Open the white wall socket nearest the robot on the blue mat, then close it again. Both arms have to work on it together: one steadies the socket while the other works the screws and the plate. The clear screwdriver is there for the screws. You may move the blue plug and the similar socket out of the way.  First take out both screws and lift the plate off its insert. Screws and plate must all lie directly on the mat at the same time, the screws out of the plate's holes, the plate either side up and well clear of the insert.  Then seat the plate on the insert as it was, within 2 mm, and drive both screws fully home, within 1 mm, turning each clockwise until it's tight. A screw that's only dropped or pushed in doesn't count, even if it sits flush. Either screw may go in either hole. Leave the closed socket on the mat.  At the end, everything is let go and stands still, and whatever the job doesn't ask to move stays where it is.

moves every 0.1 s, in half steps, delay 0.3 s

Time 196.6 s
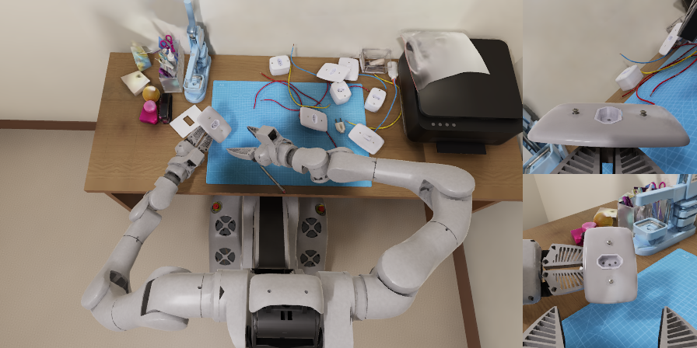C571 R484783383432556547560507579099e620717308 L462794402545516588568557455012e400740256

R469486527495496493500
R470484525495496496500
R475484519
R479488516498498499500
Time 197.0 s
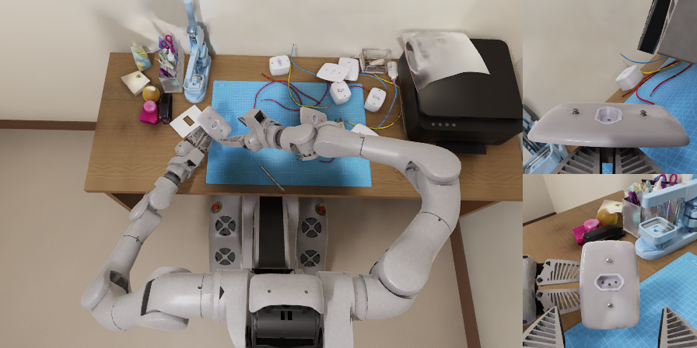C571 R477780389434563541558508581099e610712319 L462794402545516588568557455012e400740256

R487488509
R489490510
R489494510
R487496509
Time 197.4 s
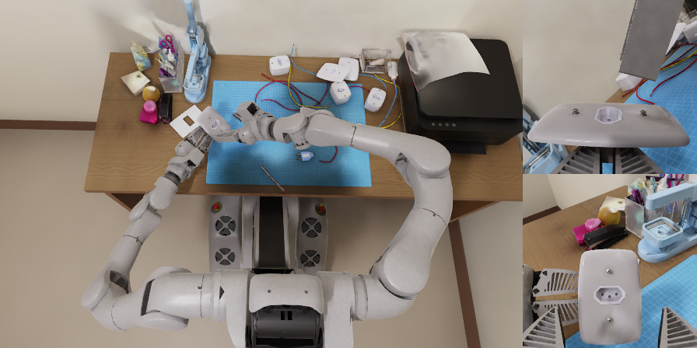C571 R474780392434565538556509582099e604710323 L462794402545516588568557455012e400740256

R488498507
R488500507500500500500
R488498507
R491496505
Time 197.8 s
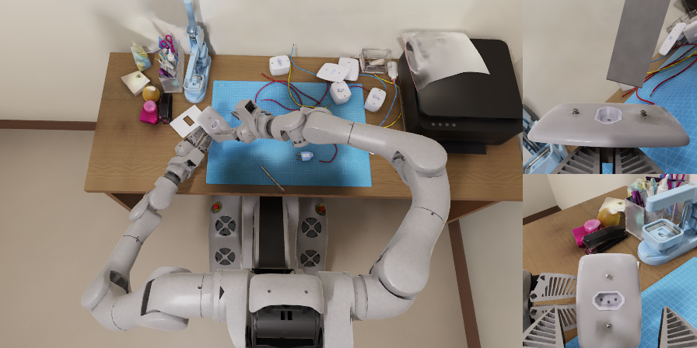C571 R472780393434566537556509582099e602710324 L462794402545516588568557455012e400740256

R495494502
R497494501
R497494501
R497494501
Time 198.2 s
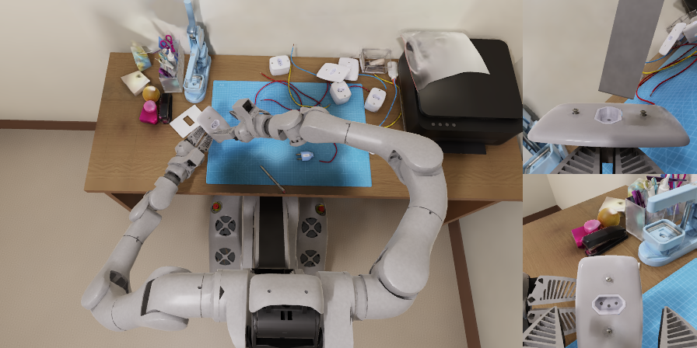C571 R471780394435566537556509582099e600710324 L462794402545516588568557455012e400740256

R497494501
R497494501
hold
hold
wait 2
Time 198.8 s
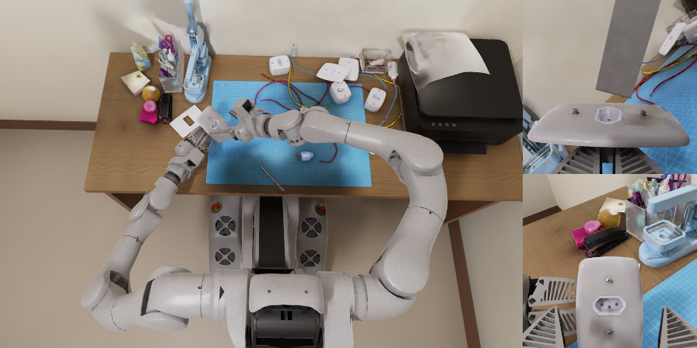C571 R470780394435566537556509582099e600710324 L462794402545516588568557455012e400740256

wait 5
R489514508501498498500
R479522512
R480526510
R482526505
R486522506
R488518506
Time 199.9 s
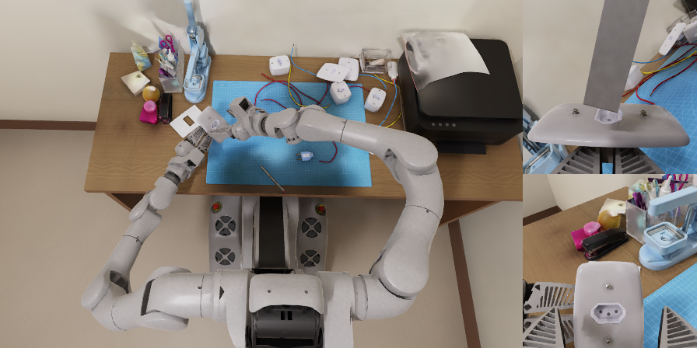C571 R468781396435566538556509582099e597711325 L462794402545516588568557455012e400740256

R491516505
R492516503
R492516503
R494514504
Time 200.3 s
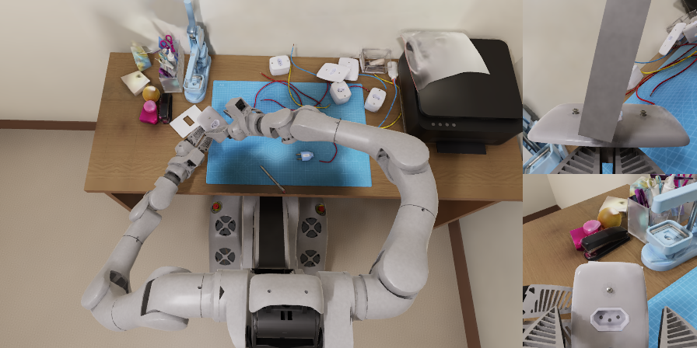C571 R465784397435566537556509583099e593713326 L462794402545516588568557455012e400740256

R494514504
R496512503
R498510499
R500508500
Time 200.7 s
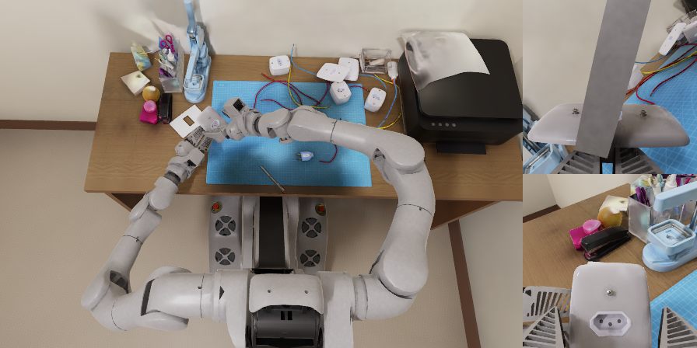C571 R463786398434566537556509583099e591714326 L462794402545516588568557455012e400740256

R502506501
R502506501
R503506499
R502504501
hold
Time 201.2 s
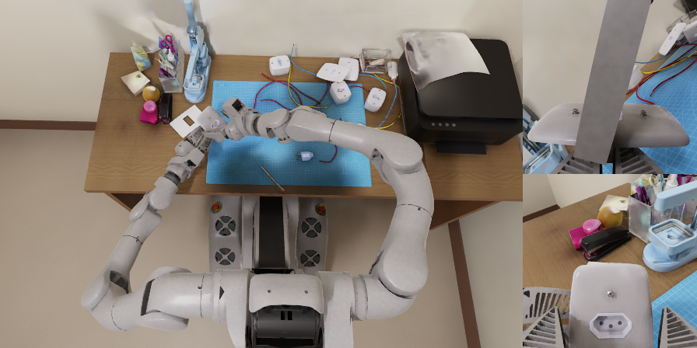C571 R463787398434566537556509583099e591714326 L462794402545516588568557455012e400740256

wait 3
R500500500500498500495
R500500500500498500495
R500500500501500498490
R500500500500500500490
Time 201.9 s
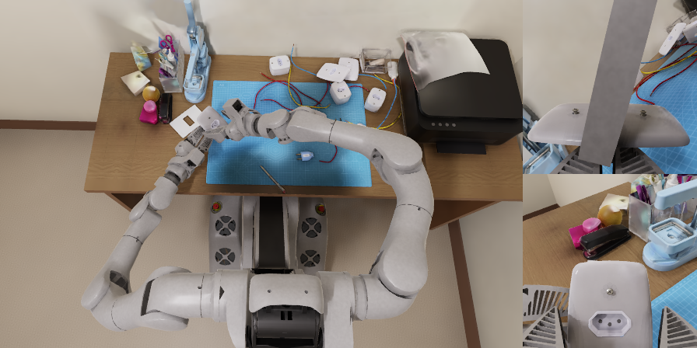C571 R463787398434566537555508583098e591714326 L462794402545516588568557455012e400740256

R499498497500500500490
R500500500500500500490
R502500501500500500490
R502500501500500500490
